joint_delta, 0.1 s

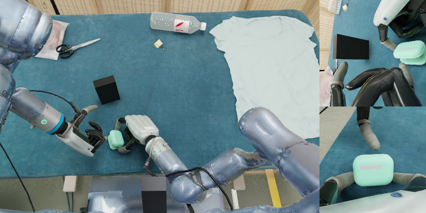R joints 61 -129 5 -76 -38 72 -20, 278 116 12, -19 77 -61, 97 25 2, 52, tips -4 91 127, -13 136 145, -27 84 109, -35 83 78, -49 86 64. L joints -101 -88 71 -93 100 72 112, 301 165 87, 77 -17 -62, -64 -23 -73, 92, tips 29 70 138, 40 149 145, 49 71 98, 49 79 70, 60 81 55. Camera 10 0 734, 47 -2 -88, -2 -100 1

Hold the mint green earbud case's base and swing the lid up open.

R499502499500500501501450t500500500i500500500r500500500 L509491500506497492502505t500501500i500499500
